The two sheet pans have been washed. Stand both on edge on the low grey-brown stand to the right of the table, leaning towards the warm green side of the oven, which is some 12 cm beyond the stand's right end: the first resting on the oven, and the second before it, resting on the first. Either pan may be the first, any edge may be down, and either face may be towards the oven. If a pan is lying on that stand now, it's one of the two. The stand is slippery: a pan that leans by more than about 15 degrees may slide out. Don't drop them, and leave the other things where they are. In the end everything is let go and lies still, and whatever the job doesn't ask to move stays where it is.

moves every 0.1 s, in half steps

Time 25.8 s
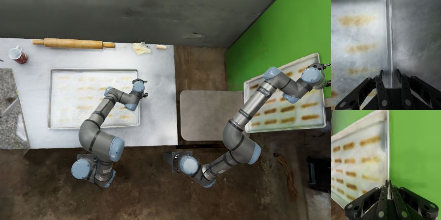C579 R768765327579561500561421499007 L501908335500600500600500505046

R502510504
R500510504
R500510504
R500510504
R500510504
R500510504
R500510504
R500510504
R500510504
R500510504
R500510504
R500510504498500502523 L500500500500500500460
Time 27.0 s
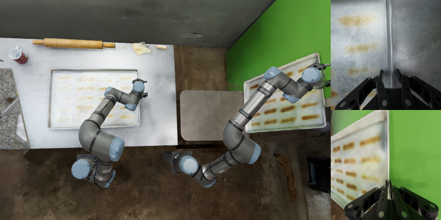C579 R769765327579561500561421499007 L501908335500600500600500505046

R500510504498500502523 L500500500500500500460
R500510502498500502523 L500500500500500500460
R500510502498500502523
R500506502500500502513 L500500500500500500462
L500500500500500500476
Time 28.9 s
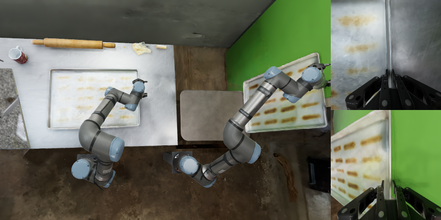C579 R768766327579562499562421500029 L501907334500600500600500505015

R466474501 L536486479
R464472501 L540484477500504500490
R464472501 L542482477
R462470501 L542482475500506500490
R468474499 L538484479
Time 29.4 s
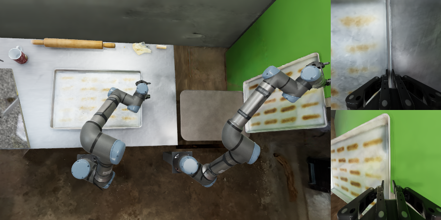C579 R763763327578562499562422500029 L507905331500600500600500503014

R466474499 L538486479
R466472499 L538488477500504500490
R466472499 L540490477500504500490
R464472501 L542490475500506500490
R464470501 L542490475
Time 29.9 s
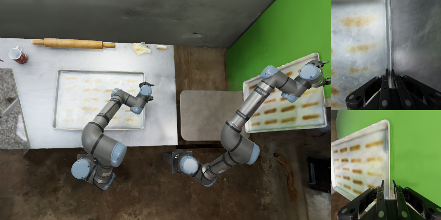C579 R758759327578562499562422500029 L512904328500600499600500500014

R462470501 L542492473
R462468501 L542492473500506500490
R466472499 L540494475
R466472499 L540496475
R466472499 L540498475500504500490
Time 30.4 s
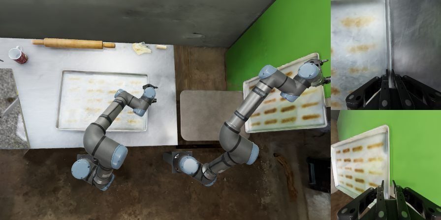C579 R753755328578562499562422500029 L518903324500600499600500498014

R466470499 L540500473500504500490
R464470501 L540500471500506500490
R464470501 L540500471
R462470501 L540500471
R462470499 L542500471500506500490
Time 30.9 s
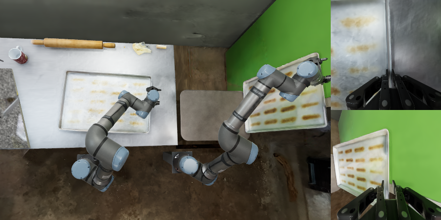C579 R749751328578562499562422500029 L524902320500600500600500495013

R466472499 L538500473
R474478500 L538502473
R482484501 L538502473500504500490
R490490499 L538502471500504500490
R494494500 L539502469500506500490
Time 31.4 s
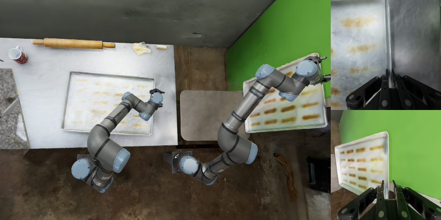C579 R745749328578562499562422500029 L529902316500600500600500493013

R496496500 L541500469
R496496500 L541500469
R496496500 L541500469500506500490
L536502473
L536502473
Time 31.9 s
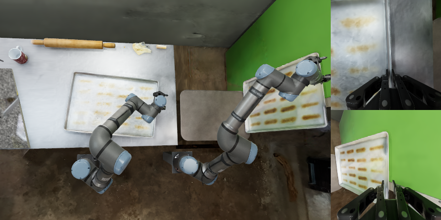C579 R745748328579562499562421500029 L535902311500600500600500491013

L538502473500504500490
L538502471
L541502469500504500490
L541500469500506500490
L541500469
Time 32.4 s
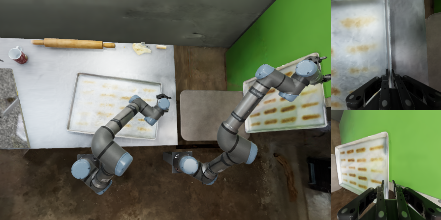C579 R745748328579562499562421500029 L541902307499600500599500488013

L541500469
L536500473500504500490
L538502473
L538502473500504500490
L540502473
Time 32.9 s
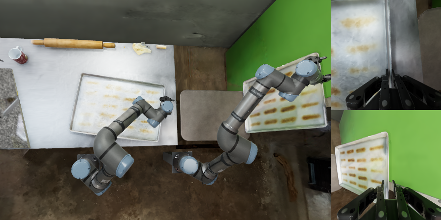C579 R745748328579562499562421500029 L546902303499600500599501486013

L542504473500504500490
L544504474
L544504474500504500490
L542502473
L540502475500504498490
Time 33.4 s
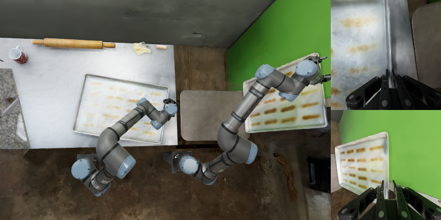C579 R745748328579562499562421500029 L553903299499600500599501485013

L538504479
L536506481
L533508485
L533508487
L531508488
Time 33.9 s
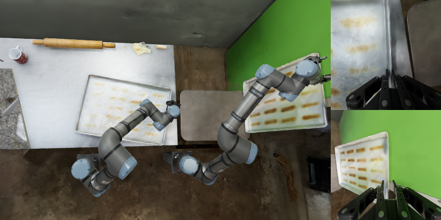C579 R745748328579562499562421500029 L557903296500600500599500483014

L529506490
L525506492
L523506492500502500490
L521506494
L519506493
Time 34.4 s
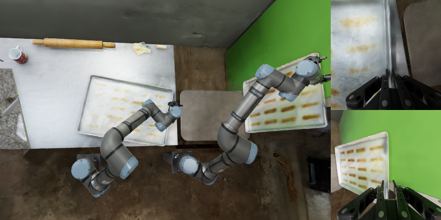C579 R745748328579562499562421500029 L561904295500600500599500483014

L517506493
L514504495
L512504495
L512504495
L512504495
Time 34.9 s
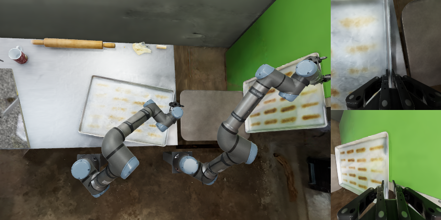C579 R745748328579562499562421500029 L563905294500600500598500483014

L510504495
L510504497
L510504497
L510504497
L510504495
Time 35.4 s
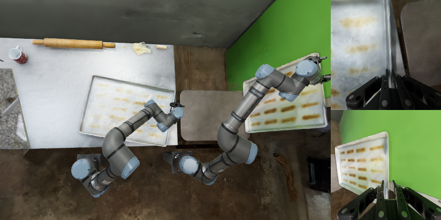C579 R745748328579562499562421500029 L564905294500600500598500483014

L508504495
L508504495
L508506495
L508506495
L508506497
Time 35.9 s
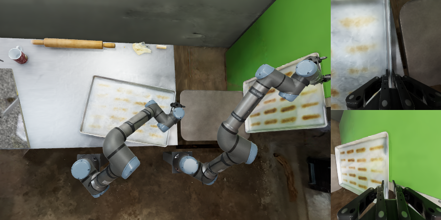C579 R745748328579562499562421500029 L565905293500600500598500483014

L506504497
L504504498
L504502498
L502502498
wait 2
L500502498500502500532
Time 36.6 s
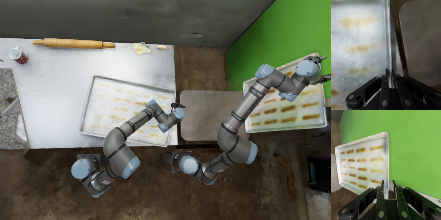C579 R745748328579562499562421500029 L566905293500600500598500483014

L500502500500500500532
L500500500500500500532
L500500500500500500532
L500500502500500500530
L500500502500500500515
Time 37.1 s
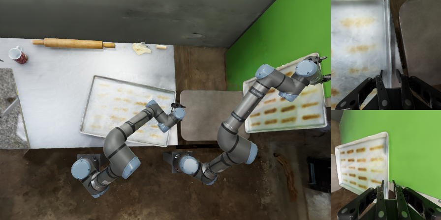C579 R745748328579562499562421500029 L566906293500600500598500482045

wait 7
L498488500
L498476500
L498464498
L500452500
L502448500
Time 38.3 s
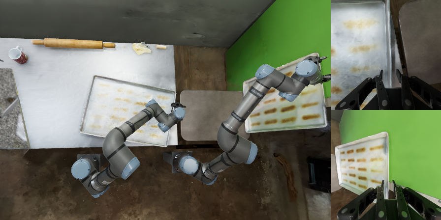C579 R745748328579562499562421500029 L566903293500600500598500482046

L502446500
L502446500
L500446500
L500454500
L500466500
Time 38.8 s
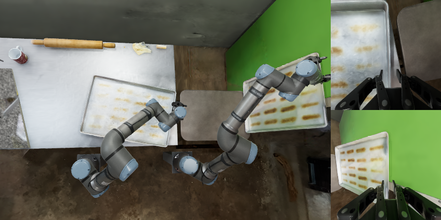C579 R745748328579562499562421500029 L566896293500600500598500482046

L500478500
L500486500
L502490500
L502492500
L502496500
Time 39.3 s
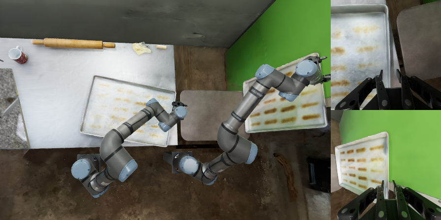C579 R745748328579562499562421500029 L566893293500600500598500482046

hold
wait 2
L494496505
L476480528
L445456560500498496500
L401426600500496494500
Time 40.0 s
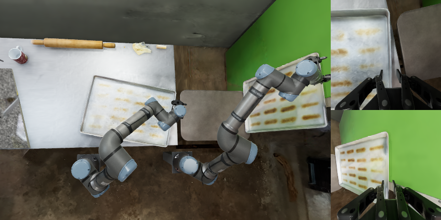C579 R745748328579562499562421500029 L563890296501600500598499483046

L357394635501494490500
L308364661501492488500
L337388631501494490500
L300372638503494488500
L348406598503496490500
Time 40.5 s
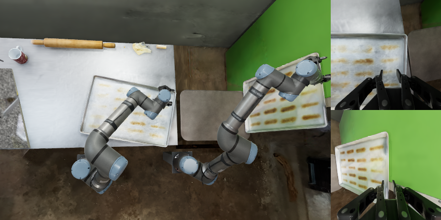C579 R745748328579562499562421500029 L540873317506600501599494486046

L301384608505494488500
L248360612509492487500
L286384589507494489500
L238364585511492487500
L305402556509494491500
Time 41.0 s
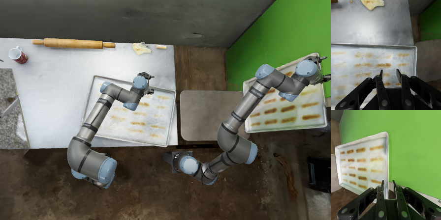C579 R745748328579562499562421500029 L507854333513599505599488489046

L257382546513492491500
L315412529511494493500
L262392517515492493500
L317418507510494495500
L270400491516492495500
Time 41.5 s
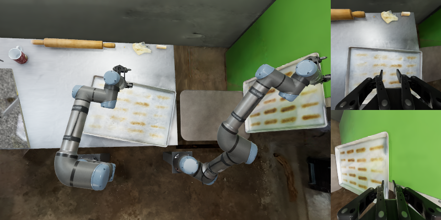C579 R745748328579562499562421500029 L475838338516598512598485491046

L236388468520490496500
L282408466518492497500
L262402442522490498500
L262404418524490502500
L313426429520492502500
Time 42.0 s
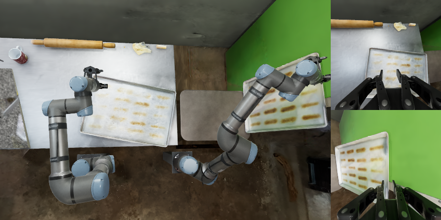C579 R745748328579562499562421500029 L440823332517596524599484494046

L311428410522492506500
L320432395523490508500
L321436381525490512500
L334442372525488514500
L356452374523488516500
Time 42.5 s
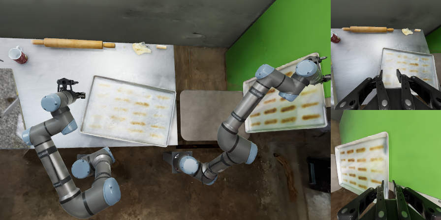C579 R745748328579562499562421500029 L414813318512593535599488497046

L383464384519490516500
L408474400517492515500
L432484420513492513500
L454490444509494511500
L473496464505496506500
